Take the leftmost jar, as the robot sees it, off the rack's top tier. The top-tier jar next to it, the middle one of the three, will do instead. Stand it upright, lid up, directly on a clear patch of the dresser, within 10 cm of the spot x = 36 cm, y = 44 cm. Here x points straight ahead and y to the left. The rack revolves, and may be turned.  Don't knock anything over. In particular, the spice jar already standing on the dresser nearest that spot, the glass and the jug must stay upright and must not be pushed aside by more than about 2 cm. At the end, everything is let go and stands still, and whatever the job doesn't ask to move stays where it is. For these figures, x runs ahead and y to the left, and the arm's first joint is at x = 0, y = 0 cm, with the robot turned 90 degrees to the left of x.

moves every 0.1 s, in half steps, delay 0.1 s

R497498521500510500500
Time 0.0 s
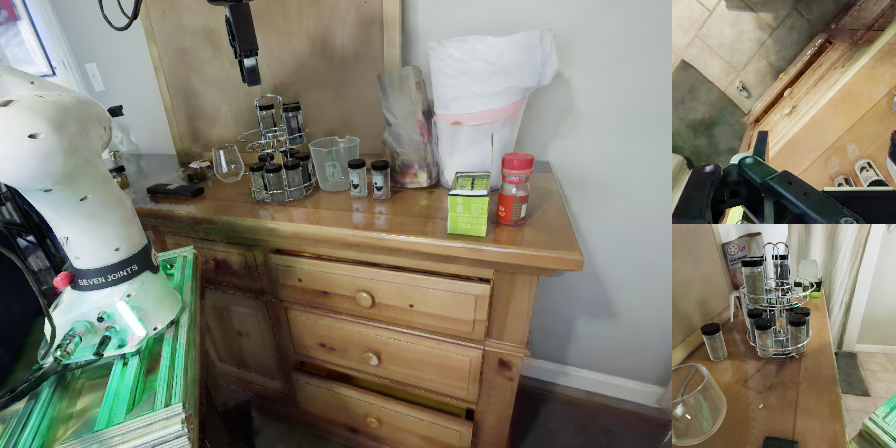C527 R462511398502600502469499595087e348452354

R494498541500520500500
R490496575500536500500
R488492600500548502500
R490490616500556502500
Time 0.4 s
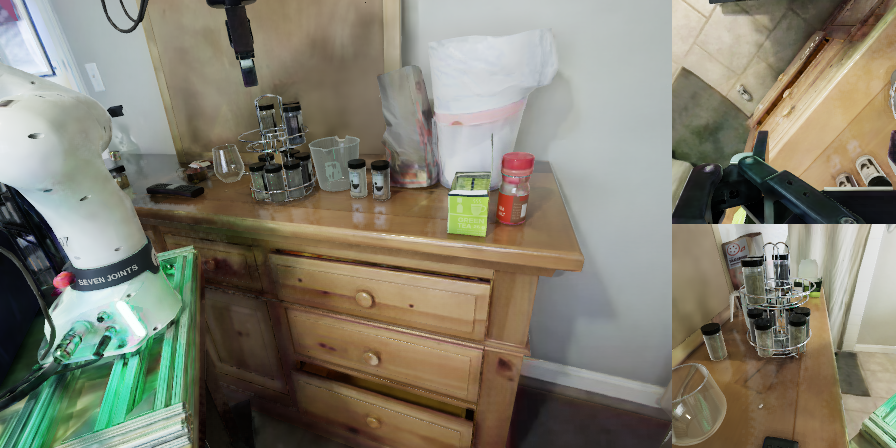C527 R460512405502600502481499598087e348451356

R491488620500558502500
R495488619500560502500
R497488618500562502500
R497488620501562504500
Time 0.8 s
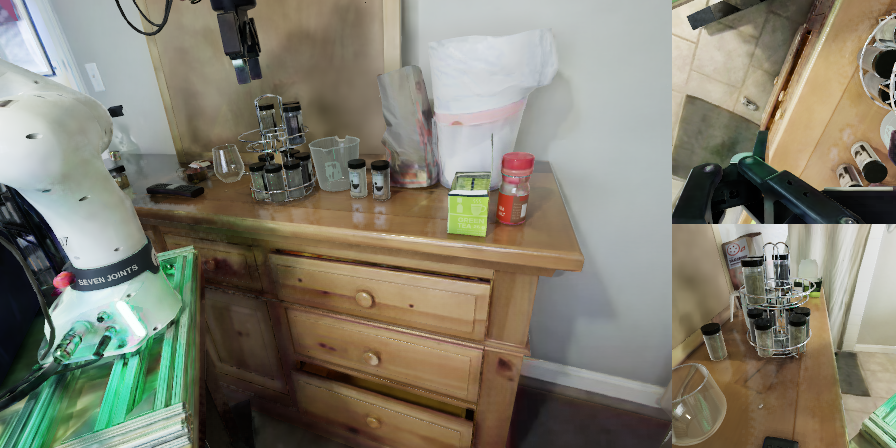C527 R457511422502600501510499600087e351448362

R496490623501562504500
R496490623501562504500
R496492623503562503500
R494492625503562503500
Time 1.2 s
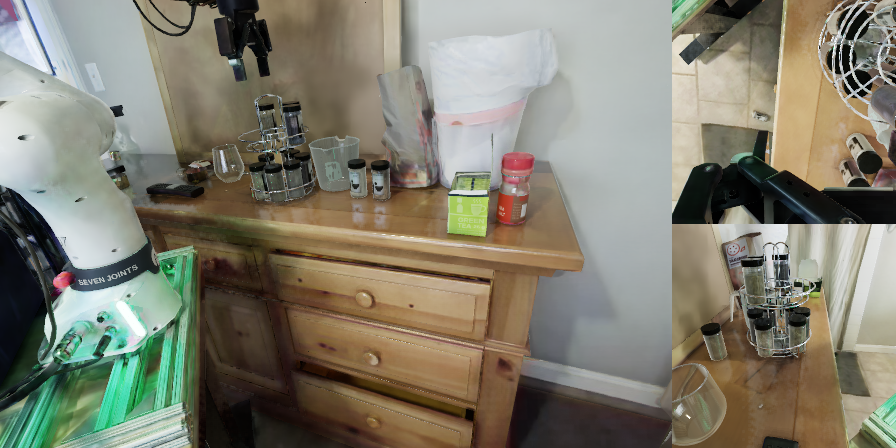C527 R455511439502600500539500592087e355445370

R494492625503562503500
R492492626503562503500
R493492628503562505500
R493492628503562505500
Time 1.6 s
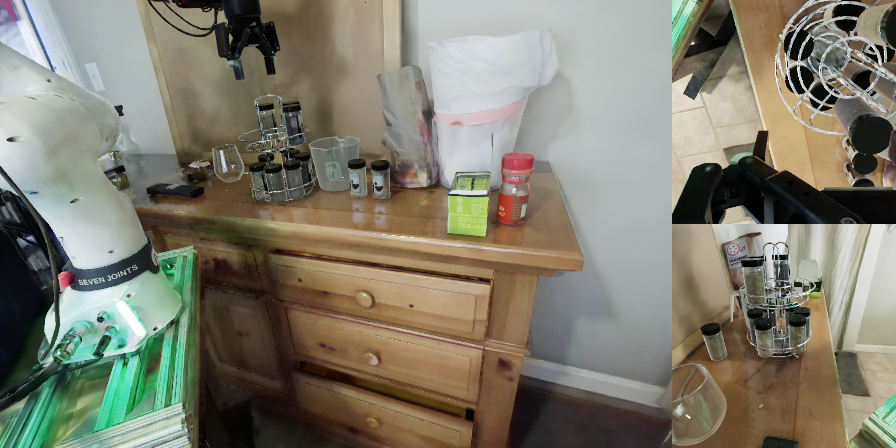C527 R453511456502600499564499577087e360443377

R492494630503562505500
R493494619503556505500
R492494609503550505500
R497492585503538505500
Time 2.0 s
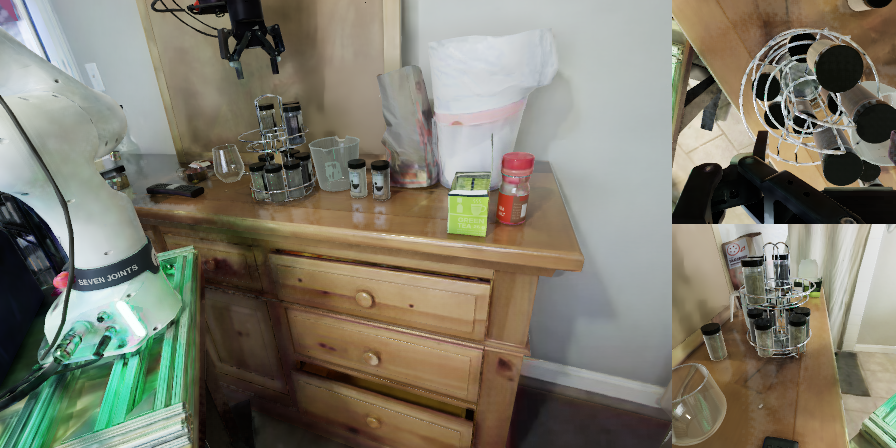C527 R450512472502600499583499556087e367441384

R500490566503530505500
R503490543503518505500
R504490526503512503500
R506490515502508501500
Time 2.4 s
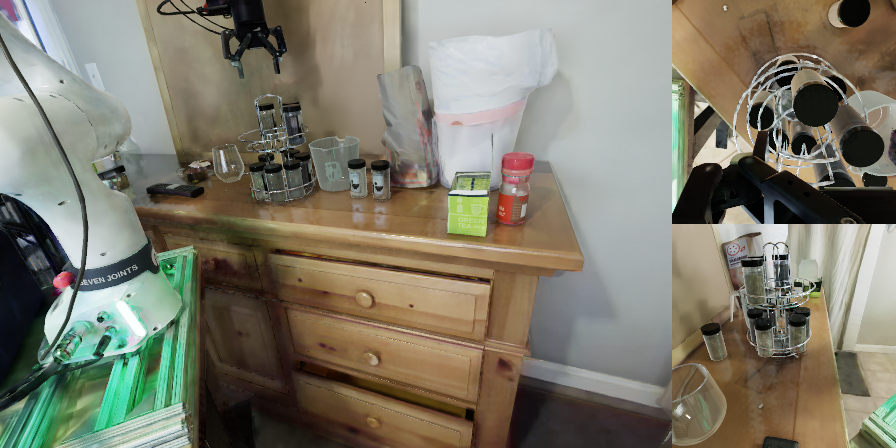C527 R450512478500600500588500547087e371440387

R504492509
R504492509
R502492508
R502494508
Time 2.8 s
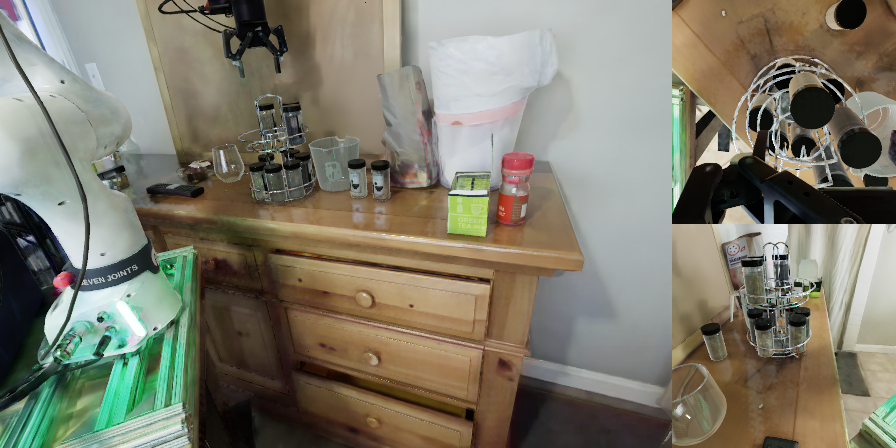C527 R450511479500600500589500546087e372439388

R501496504
hold
hold
hold
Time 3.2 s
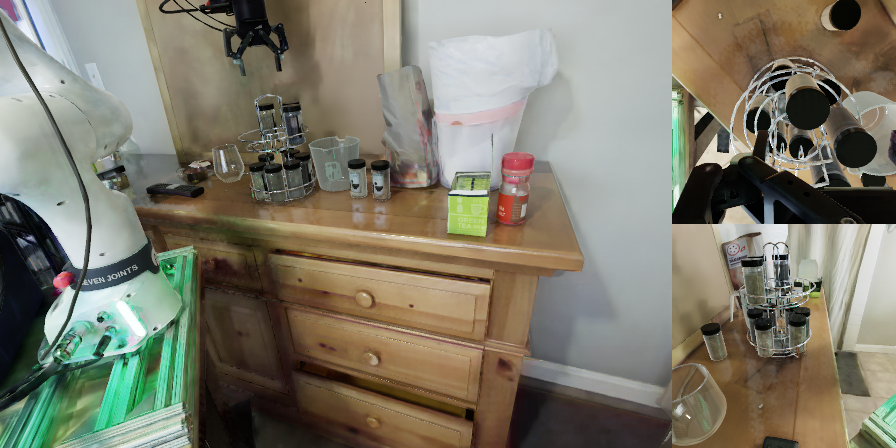C527 R451511480500600500589499545087e373439388

hold
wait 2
R493530498500500502481
R490558494500500502481
R492572492500500500484
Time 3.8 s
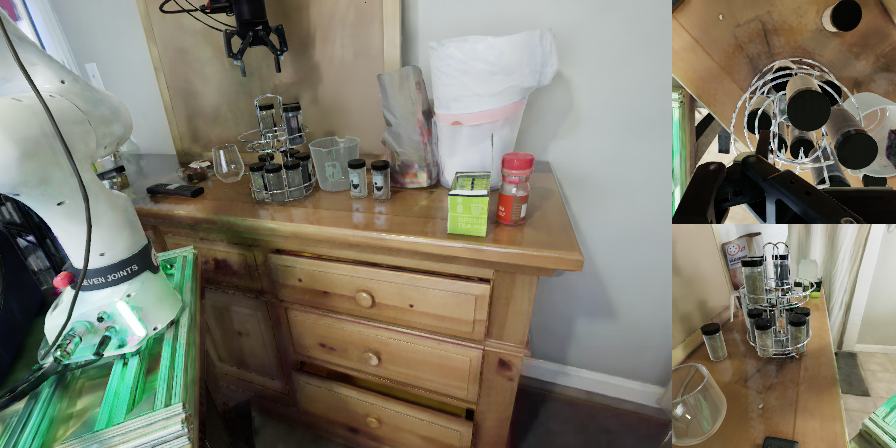C527 R450513480499600500589501545074e373439388

R498588490500500498494
R500598492
R502588493
R503574495
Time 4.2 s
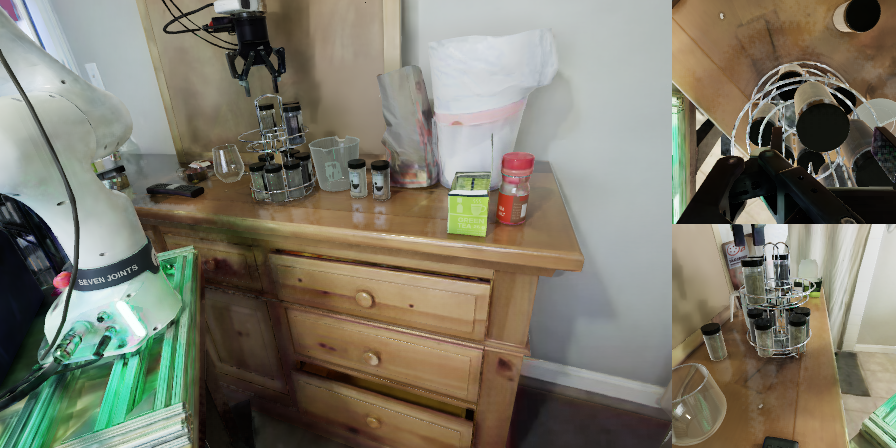C527 R448525479498600499589502545068e373440389

R505560497
R506538499
R506524499
R506514499
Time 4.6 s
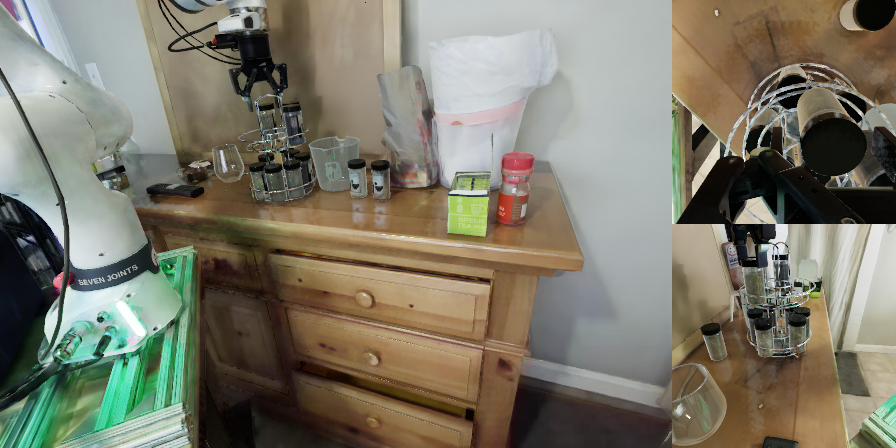C527 R448531479498600499589502545068e374439389

R506510499
R504510499503500497460
R503508497501500498460
R501506496501498498460
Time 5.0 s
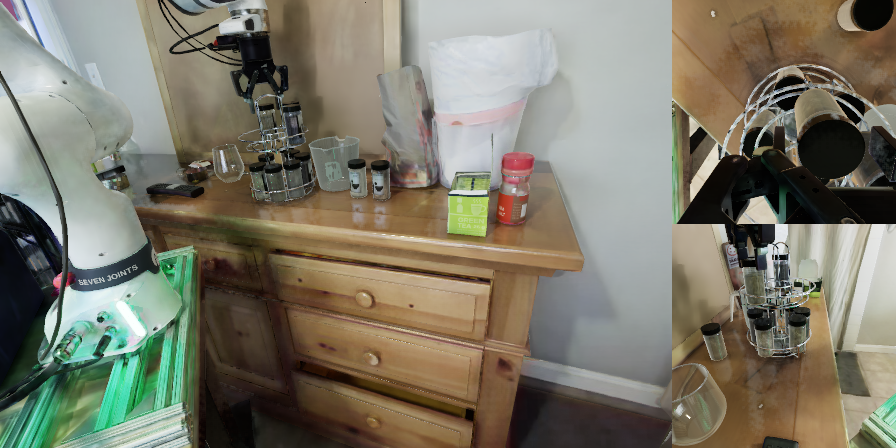C527 R449532479499600500590501544055e374439389

R500502498500498498460
R498500499500498498460
R497500497500498500460
R498474499500498500460
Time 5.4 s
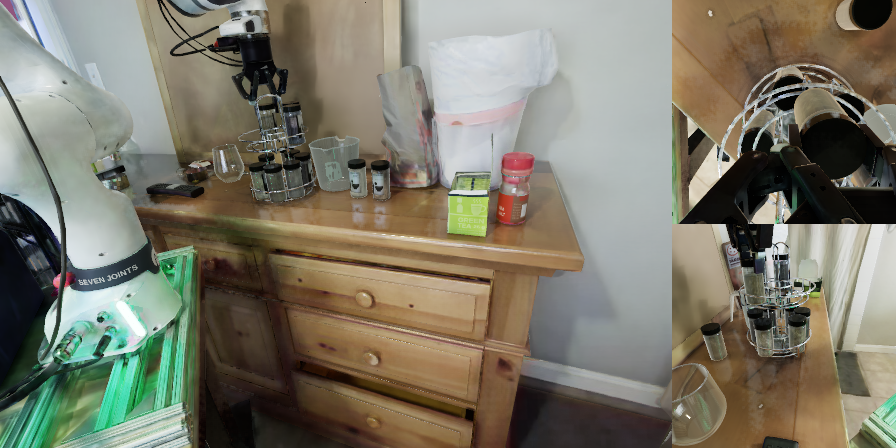C527 R449532479499600500590500544045e374439389

R498450499500498500460
R500420498
R499398496
R499414496
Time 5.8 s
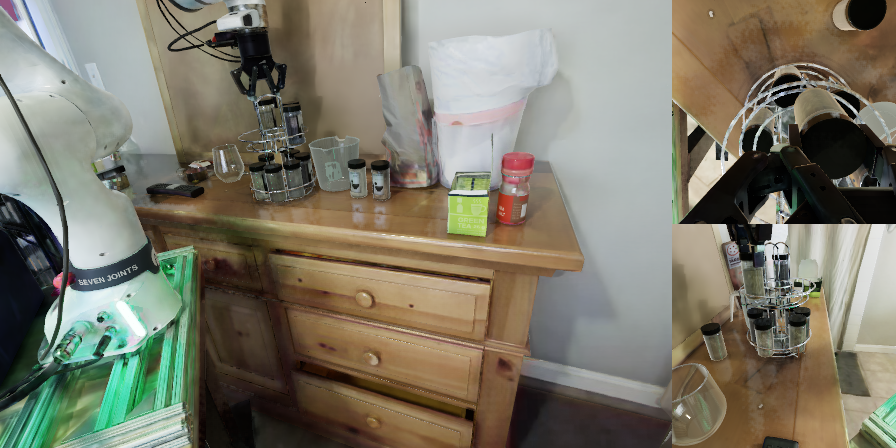C527 R449526479500600501590499544045e372440389

R497440497
R497468495
R496482493
R498486492
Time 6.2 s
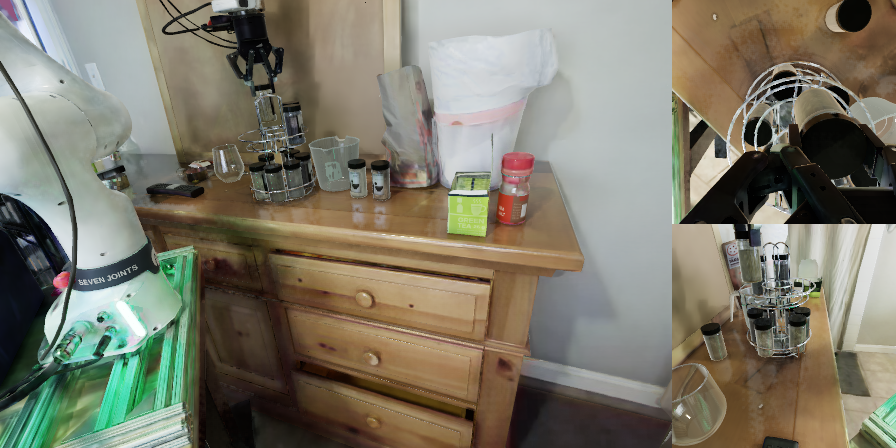C527 R449520479501600501590498544045e370440388

R499486494
R501486496
R501488498
R502494500
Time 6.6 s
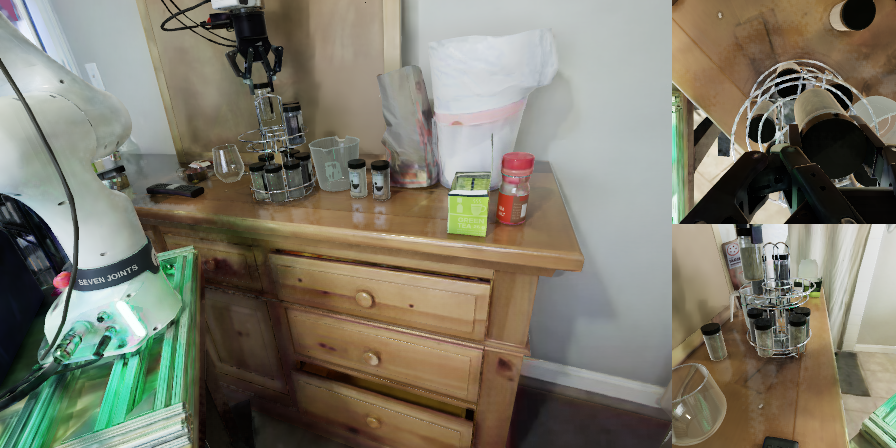C527 R449519479500600501589500545045e371440388

hold
hold
hold
hold
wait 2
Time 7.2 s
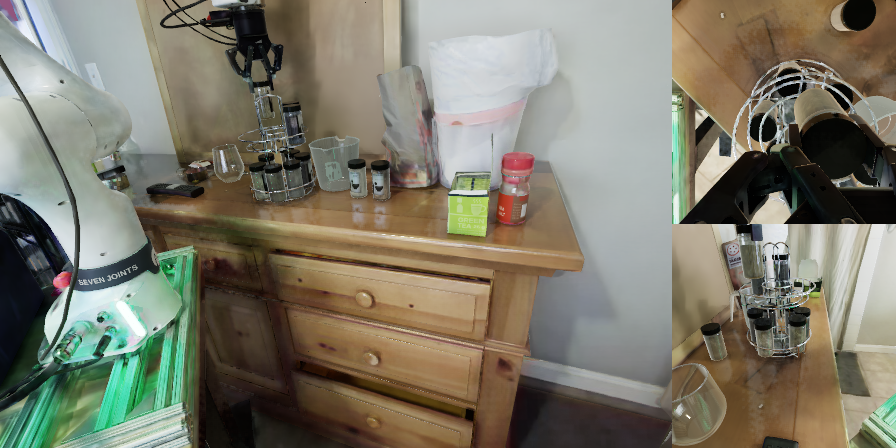C527 R449518478499600501589501545045e371440388

hold
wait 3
R499500504
R496500507
R485500516
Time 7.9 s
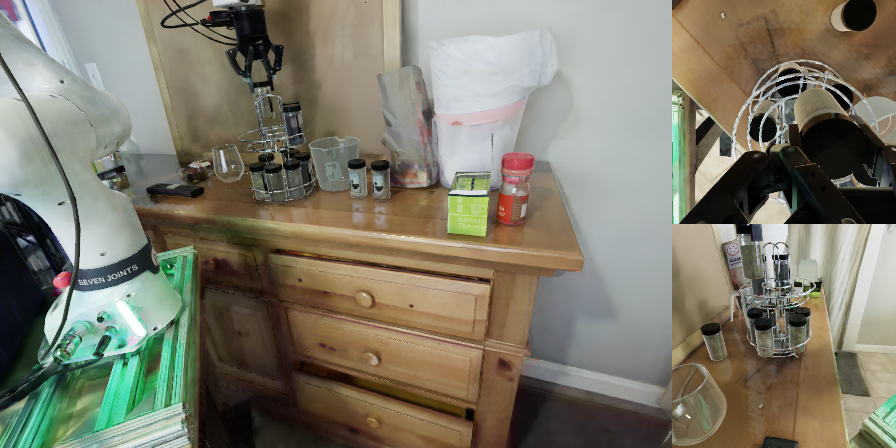C527 R449518479499600501589501545045e371440388

R477500524
R464500536
R456500546
R449500552
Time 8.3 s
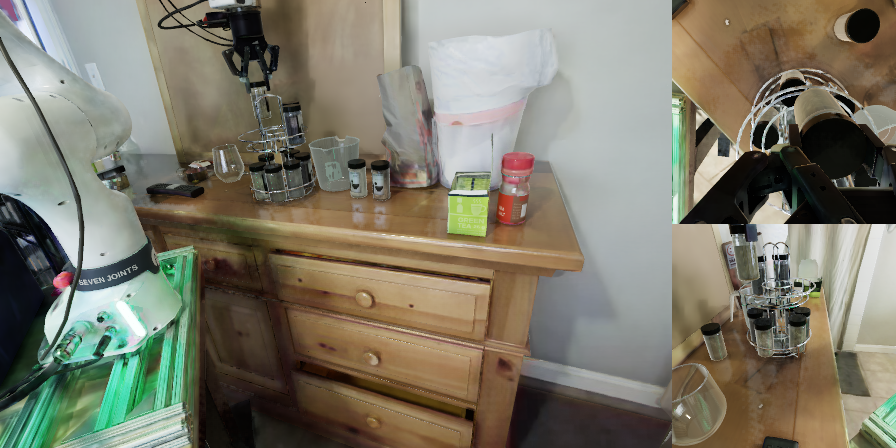C527 R444518483499600500588500547045e371440389

R446500557
R446506557500506500490
R448510556500506500490
R457526550500506500490
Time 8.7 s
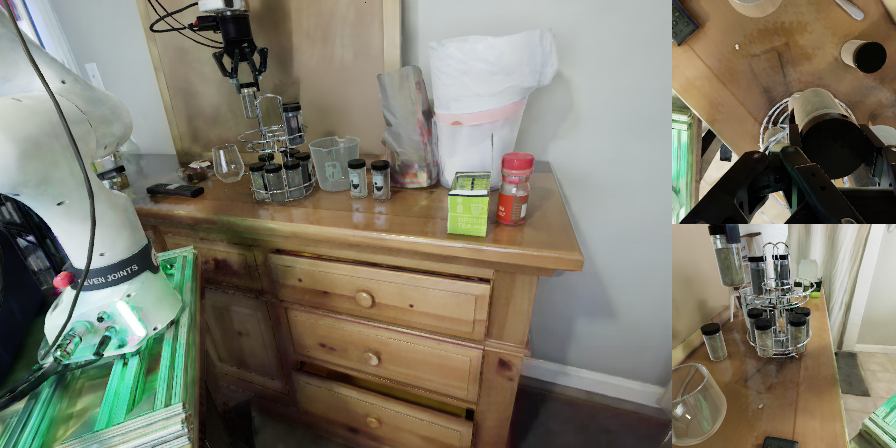C527 R435519491500600500588501548045e372440390

R464538544502506500490
R478560534502506500490
R486576526502506501490
R496596516502508501490
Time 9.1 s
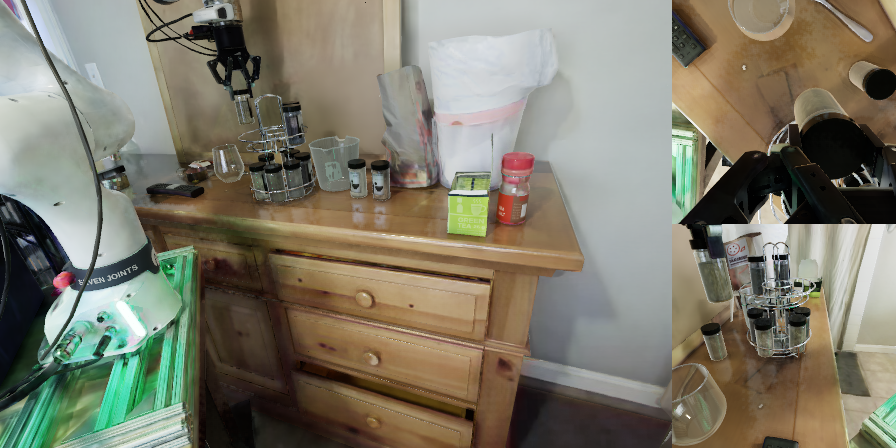C527 R430525496500600499588501548045e374440393

R500612506502508500490
R500620502502508500490
R500622500502506500490
R500622500502506500490
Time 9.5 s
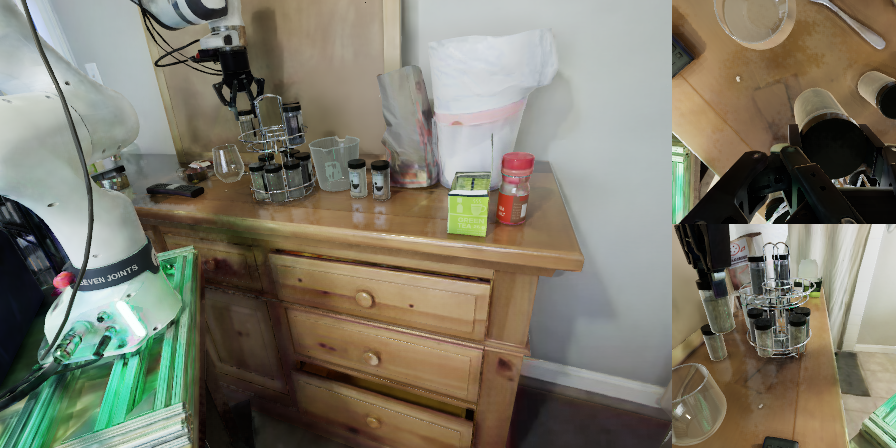C527 R430541497499600499588501548045e377441396

R500622500502506500490
R499614502504506501490
R499608502504506501490
R502592501
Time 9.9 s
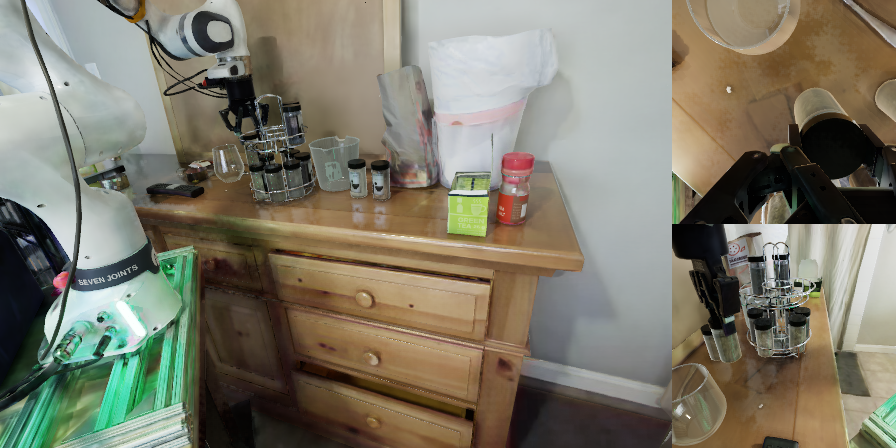C527 R429557497498600499589502547045e378442402

R506580500
R508562500
R508548500
R509532502
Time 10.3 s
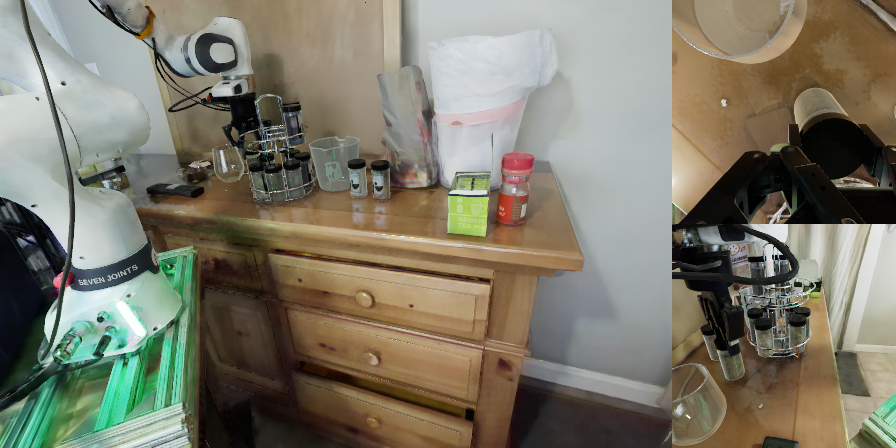C527 R429566497498600499589502546045e377445406

R509522502
R509516502
R507514502
R507512502
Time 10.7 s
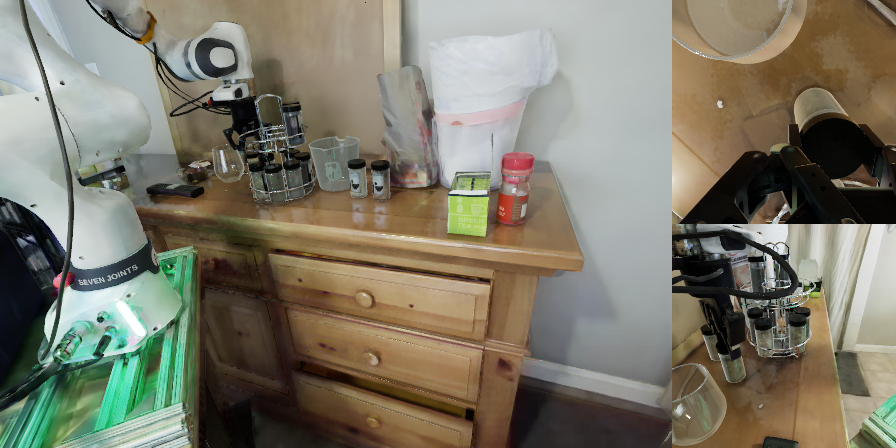C527 R429567497498600500589502546045e376446407

R506512500
R504510499
R501506498
hold
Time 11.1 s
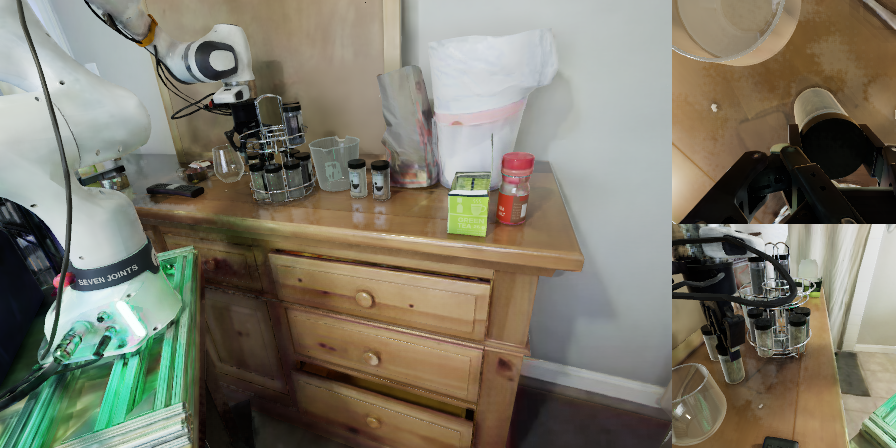C527 R430568497499600501589501545045e375446408

hold
R500502498
R500502498
R500502498
R500502498
R500502498
R500502498
R500502498
R499502496
R499502496500500500522
R499502496500500500522
R499502496500500500522
